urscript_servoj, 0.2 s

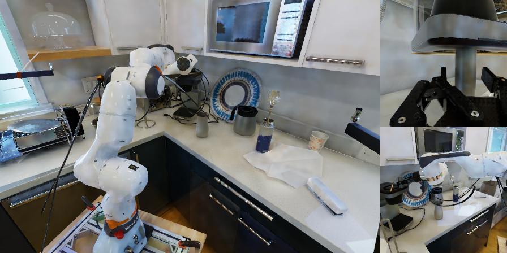R joints 3 25 7 -79 73 170 -81, 876 96 383, 90 34 -29, -35 94 -1, 60. Camera -317 -402 626, 82 32 -47, 36 -93 0
servoj([0.0502, 0.4436, 0.1233, -1.3708, 1.2815, 2.9615, -1.4058])
rq_move(81)

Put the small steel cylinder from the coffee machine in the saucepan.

servoj([0.0502, 0.4436, 0.1231, -1.3706, 1.2815, 2.9615, -1.4043])
rq_move(197)
